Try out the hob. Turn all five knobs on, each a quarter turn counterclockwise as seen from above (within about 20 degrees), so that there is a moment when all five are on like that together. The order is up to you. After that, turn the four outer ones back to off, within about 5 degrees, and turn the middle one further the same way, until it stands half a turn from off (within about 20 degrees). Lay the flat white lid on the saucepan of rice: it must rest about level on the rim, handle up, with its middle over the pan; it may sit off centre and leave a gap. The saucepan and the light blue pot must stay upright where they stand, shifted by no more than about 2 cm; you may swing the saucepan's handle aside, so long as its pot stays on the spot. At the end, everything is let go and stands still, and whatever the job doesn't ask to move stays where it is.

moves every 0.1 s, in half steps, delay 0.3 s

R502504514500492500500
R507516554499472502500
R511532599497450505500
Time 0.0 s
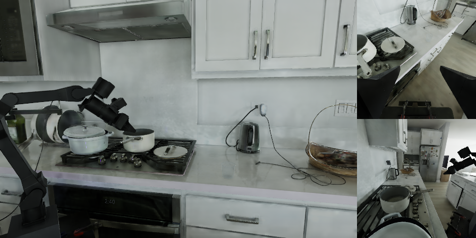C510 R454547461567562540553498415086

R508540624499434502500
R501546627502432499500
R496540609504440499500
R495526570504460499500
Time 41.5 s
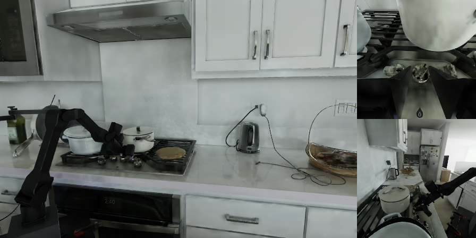C510 R421602540512562578599500484035

R503500497500498500490
R502500499500500500490
R500500500500500500490
R500500500500500500490
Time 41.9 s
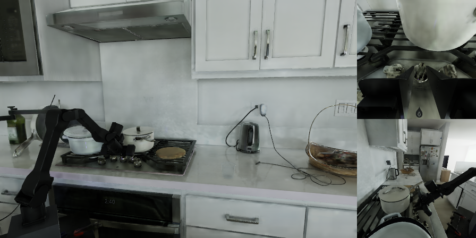C510 R421602540511561578599501485020

R501488498500500500537
R503476497500500500537
R501468498502500499527
R496466499502498499506
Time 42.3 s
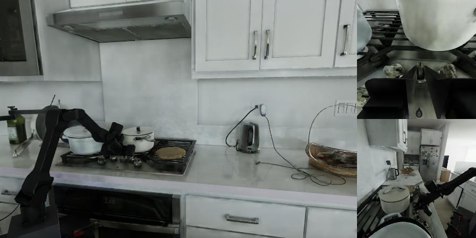C510 R422602540511562578599501485024

R494480500
R496492501
R496498501
R496498501
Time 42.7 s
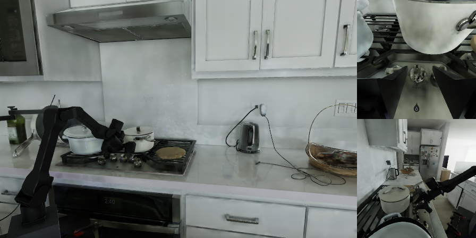C510 R422596539512562578599501484053

R494498502
R494498502
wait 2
R487500497500504500495
R476502496500506500495
R471506494500508500491
R473504491500510500494
R473504491500510500495
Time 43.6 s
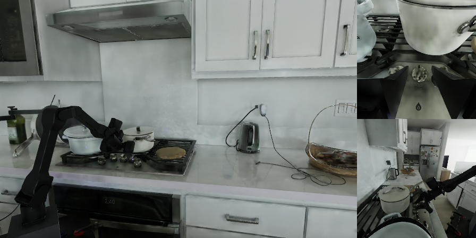C510 R419596539513562578599501483045

R473504491500510500505
R473504493500510500500
R473504493500510500500
R484504494500506500500
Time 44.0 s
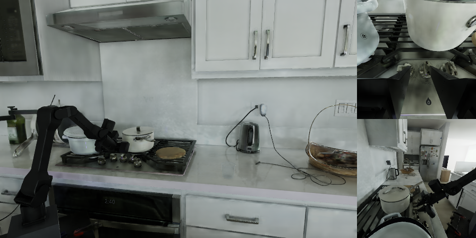C510 R414597537518561577597500477039

R487510499
R489518505
R484526509
R491520505
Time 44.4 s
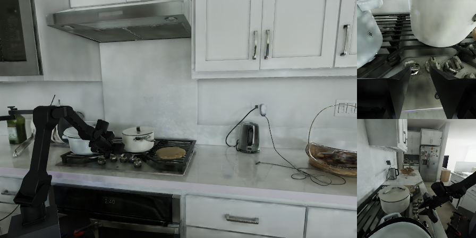C510 R410598536521561576596500473039

R499508513
R505504524
R506500521
R509502516
